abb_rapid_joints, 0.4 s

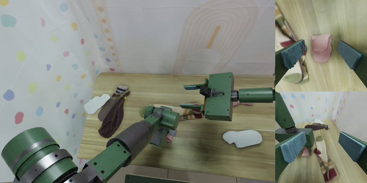R joints 46 86 -65 -91 62 -40 65, 483 -71 241, 15 86 -50, 98 -17 -1, 71. L joints 136 -121 -110 -84 154 38 89, 380 -13 49, 0 -23 -97, -96 26 -6, 72. Camera 221 16 817, 42 15 -89, 11 -99 -12
T_ROB_R: MoveAbsJ [46.4,85.8,-64.8,-91.0,61.9,-40.0,65.3], vmax, fine, tool0;
T_ROB_R: g_MoveTo 71.0;
T_ROB_L: MoveAbsJ [136.4,-120.9,-110.1,-83.6,153.9,37.6,89.0], vmax, fine, tool0;
T_ROB_L: g_MoveTo 71.7;

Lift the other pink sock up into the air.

T_ROB_R: MoveAbsJ [47.9,85.3,-66.1,-91.3,60.8,-41.4,66.5], vmax, fine, tool0;
T_ROB_R: g_MoveTo 70.2;
T_ROB_L: MoveAbsJ [138.8,-121.5,-109.6,-81.8,154.6,38.2,88.2], vmax, fine, tool0;
T_ROB_L: g_MoveTo 72.0;
